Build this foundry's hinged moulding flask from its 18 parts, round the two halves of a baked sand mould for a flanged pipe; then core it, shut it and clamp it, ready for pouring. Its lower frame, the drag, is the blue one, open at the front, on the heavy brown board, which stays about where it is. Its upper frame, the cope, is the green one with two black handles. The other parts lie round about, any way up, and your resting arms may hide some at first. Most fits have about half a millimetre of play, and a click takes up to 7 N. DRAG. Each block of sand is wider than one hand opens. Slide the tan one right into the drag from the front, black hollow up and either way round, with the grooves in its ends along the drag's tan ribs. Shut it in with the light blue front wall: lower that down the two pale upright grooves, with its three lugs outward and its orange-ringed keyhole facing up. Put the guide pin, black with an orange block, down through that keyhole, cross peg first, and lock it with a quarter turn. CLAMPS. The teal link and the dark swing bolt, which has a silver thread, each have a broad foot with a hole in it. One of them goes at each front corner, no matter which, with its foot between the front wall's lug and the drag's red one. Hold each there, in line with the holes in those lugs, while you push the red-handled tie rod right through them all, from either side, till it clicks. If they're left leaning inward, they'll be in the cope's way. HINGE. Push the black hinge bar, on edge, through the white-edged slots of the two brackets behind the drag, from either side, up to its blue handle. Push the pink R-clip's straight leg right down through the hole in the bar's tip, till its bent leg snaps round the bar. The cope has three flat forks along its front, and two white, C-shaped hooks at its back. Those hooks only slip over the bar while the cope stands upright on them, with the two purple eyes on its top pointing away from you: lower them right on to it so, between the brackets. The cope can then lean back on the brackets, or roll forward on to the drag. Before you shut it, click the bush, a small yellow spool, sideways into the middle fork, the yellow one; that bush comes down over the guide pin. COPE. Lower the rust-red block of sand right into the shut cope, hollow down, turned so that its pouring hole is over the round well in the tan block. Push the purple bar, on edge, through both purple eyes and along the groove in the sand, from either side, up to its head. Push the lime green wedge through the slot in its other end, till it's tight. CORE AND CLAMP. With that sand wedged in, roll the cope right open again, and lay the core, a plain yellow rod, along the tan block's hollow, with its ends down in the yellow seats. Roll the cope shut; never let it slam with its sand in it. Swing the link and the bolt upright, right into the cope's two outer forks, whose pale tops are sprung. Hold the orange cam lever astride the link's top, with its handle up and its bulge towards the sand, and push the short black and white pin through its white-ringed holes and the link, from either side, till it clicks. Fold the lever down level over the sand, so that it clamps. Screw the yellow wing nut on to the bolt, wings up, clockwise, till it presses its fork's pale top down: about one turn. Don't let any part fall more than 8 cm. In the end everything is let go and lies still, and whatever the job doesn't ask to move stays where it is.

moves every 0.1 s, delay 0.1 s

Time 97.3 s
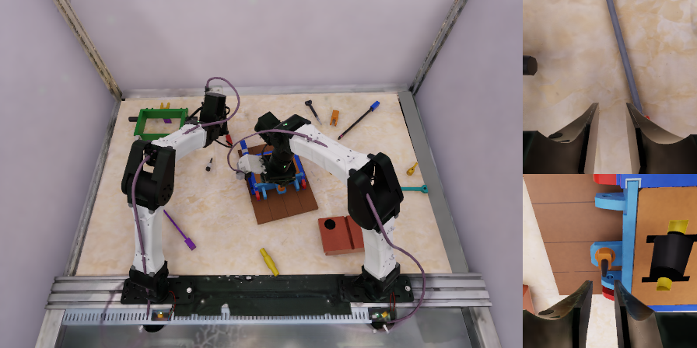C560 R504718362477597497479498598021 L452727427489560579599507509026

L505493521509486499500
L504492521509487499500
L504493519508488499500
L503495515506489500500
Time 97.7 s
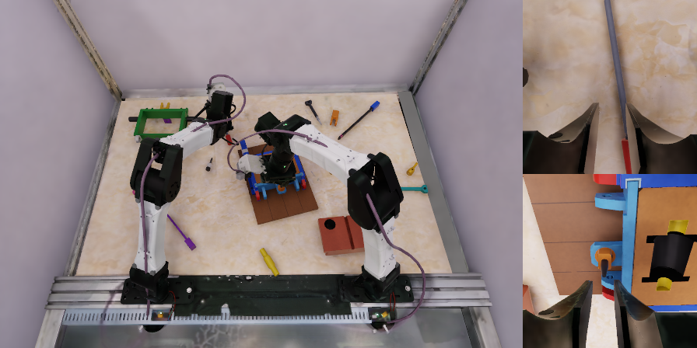C560 R504719362477597497479498598021 L454728431482557580598505518026

L503496514506489500500
L503496514506489500500
L503497513506490500500
L502496510505492500500
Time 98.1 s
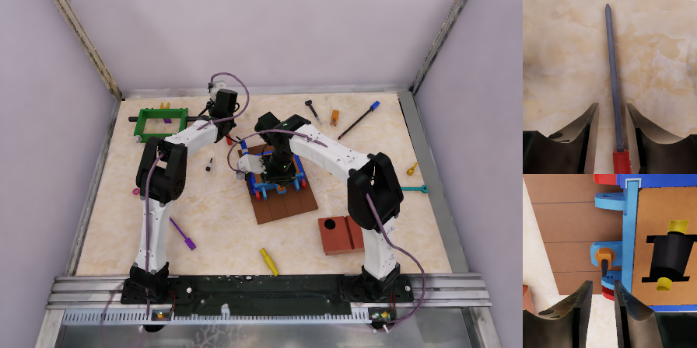C560 R504719362477597497479498598021 L455728435477555580597503525026

L501495508505494501500
L500494506504495501500
L500492506505495501500
L501493506505495501500
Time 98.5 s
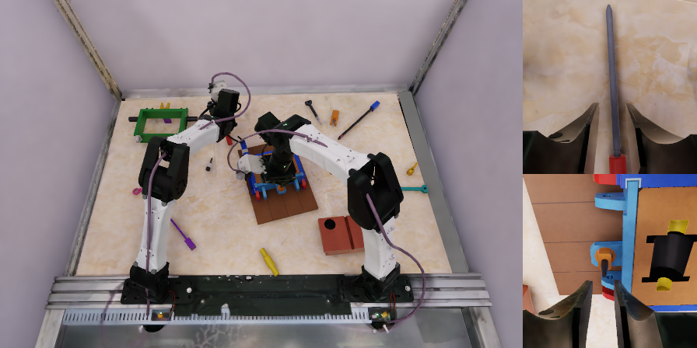C560 R504719362477597497479498598021 L455729435476556580596503527026

L501493506505496501500
L502494506504497500500
L501495505503498500500
L500496505503498500500
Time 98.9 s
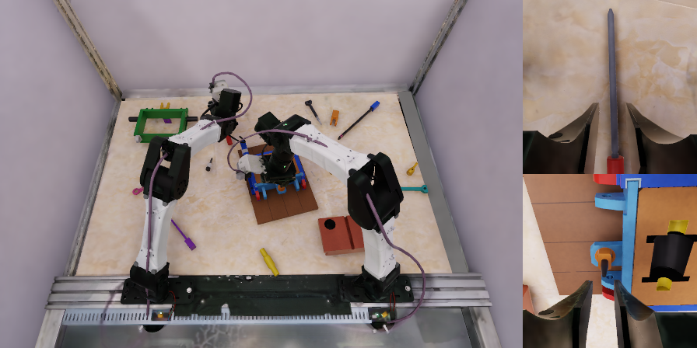C560 R504719362477597497479498598021 L455728436473553580595504530026

L499497503
L500498502
L501499501
hold
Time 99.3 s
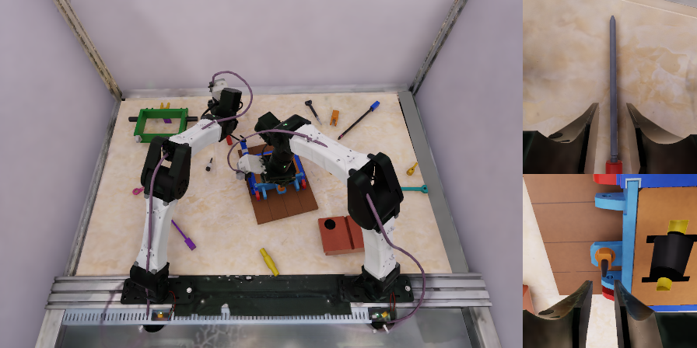C560 R504719362477597497479498598021 L455727437471552581595504531026

hold
hold
hold
hold
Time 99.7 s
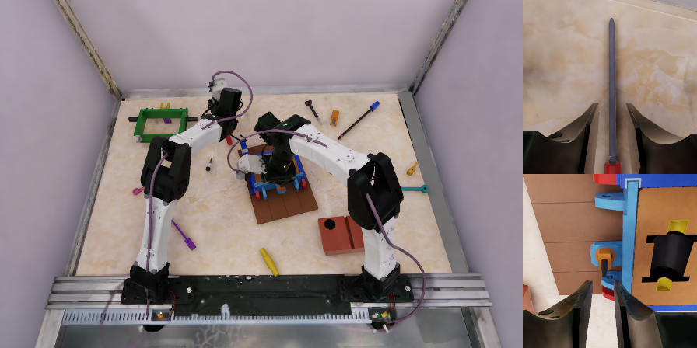C560 R504719362477597497479498598021 L455727437472551581595503531026

L498509505
L496516510
L494520513
L495517512
L493511511
L493504513
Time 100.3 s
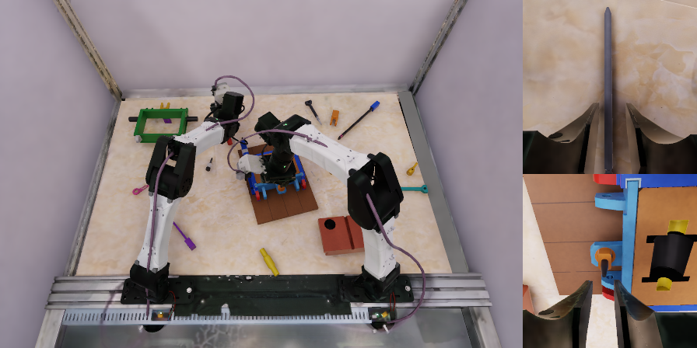C560 R504719362477597497479498598021 L455734438471553580595504531026

L493500514
L494502513
L494505510
L494506509
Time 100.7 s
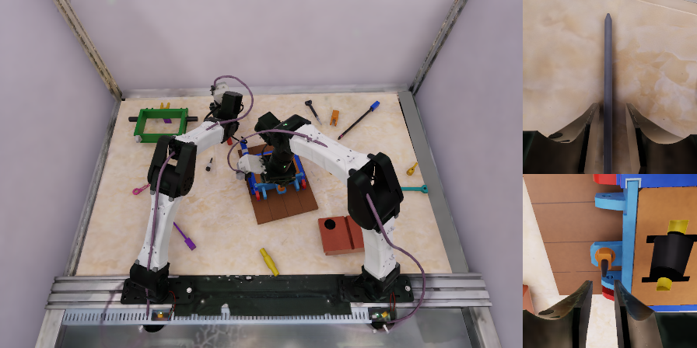C560 R504719362477597497479498598021 L455735441471552581595503532026

L493506509
L493504508
L493505506
L494504503
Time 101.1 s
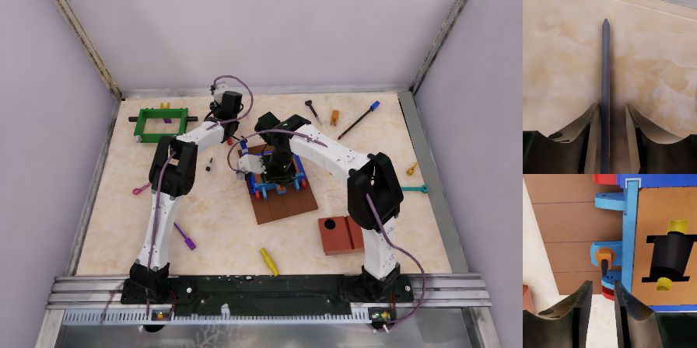C560 R504719362477597497479498598021 L454736443471551581595502532026

L494505502498502501500
L494505502498502501500
L494505502498502501500
L494505501
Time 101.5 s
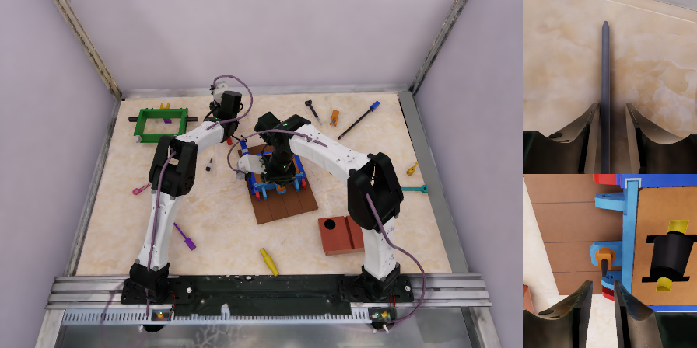C560 R504719362477597497479498598021 L454736444472550582595502532026

L496505500
L498505499
L500504498
L500504497
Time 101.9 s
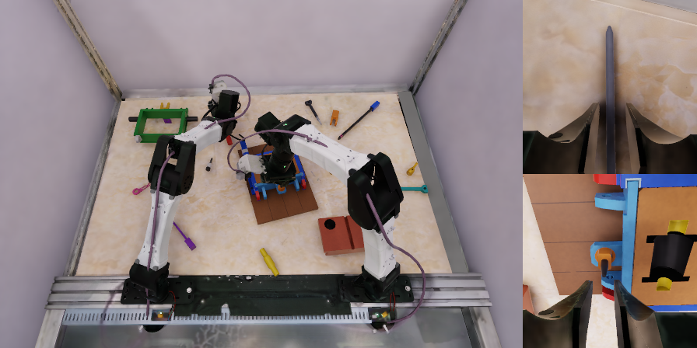C560 R504719362477597497479498598021 L453736444472550582595502531026

L500504497
L500504497
L500504497
L500504497
L500504497
L500504497
L500504497
L500504497498500500474
L500504497498500500474
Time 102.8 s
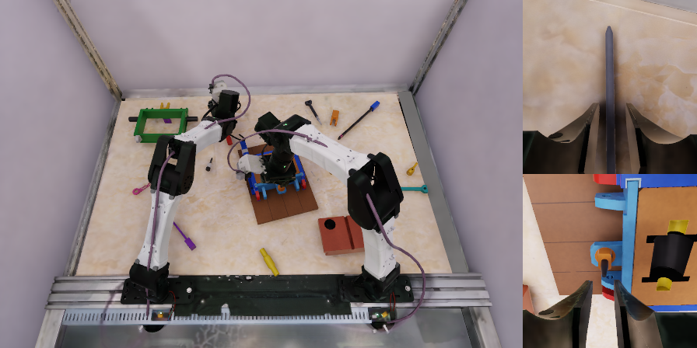C560 R504719362477597497479498598021 L453736444472550582595502531021

L500504498498500500483
L500504497498500500492
L500504497498500500492
L500504497499500500492
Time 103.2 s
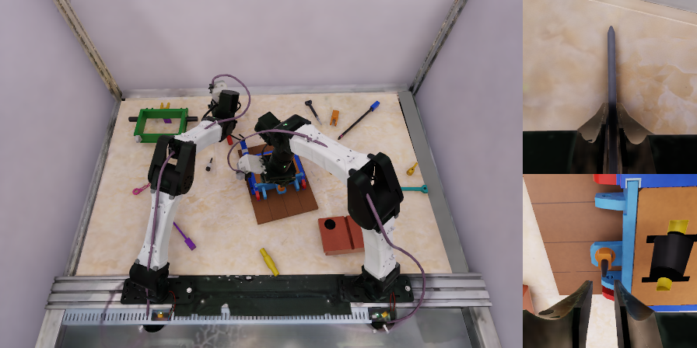C560 R504719362477597497479498598021 L453736444473550582595502530008

L500497497
L500491497
L500480497
L500469497
L500469497
L500470499
L501470500
